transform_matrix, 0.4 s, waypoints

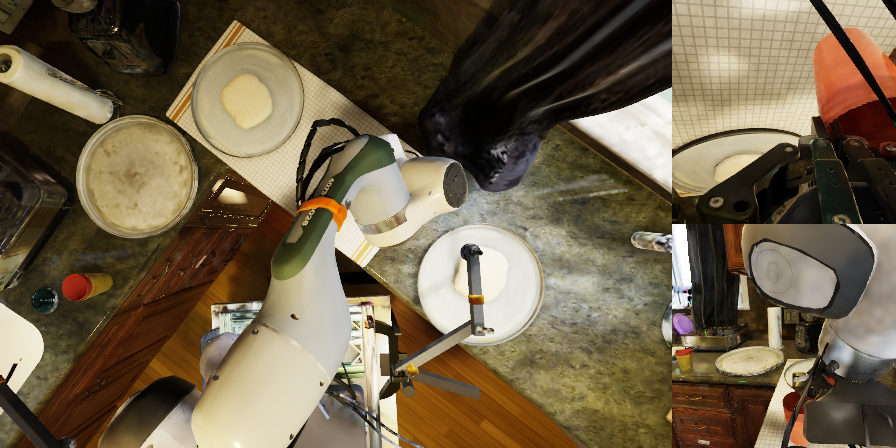R 440 -142 150, 11 56 -82, -90 40 15, 4. Camera 331 -191 900, 0 7 -100, 6 -100 -7
matrix: -0.413 -0.904 0.111 0.440 -0.724 0.400 0.563 -0.142 -0.553 0.152 -0.819 0.150; gripper: 0.004

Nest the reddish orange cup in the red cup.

matrix: -0.327 -0.944 0.050 0.429 -0.764 0.295 0.574 0.023 -0.556 0.150 -0.817 0.206; gripper: 0.000
